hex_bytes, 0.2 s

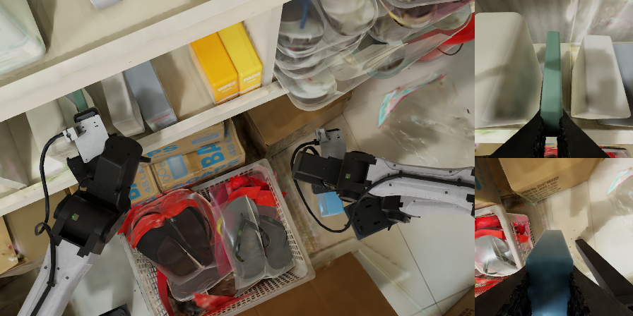R 201 1201 163, -4 98 20, 99 0 17, 30. L -257 956 199, -33 62 71, 92 5 39, 12. Camera 1558, 0 99 16, 100 0 0

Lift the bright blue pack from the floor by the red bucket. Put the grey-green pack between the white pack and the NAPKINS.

800800800800800800FF47D77FD8187FE8127FEFFF
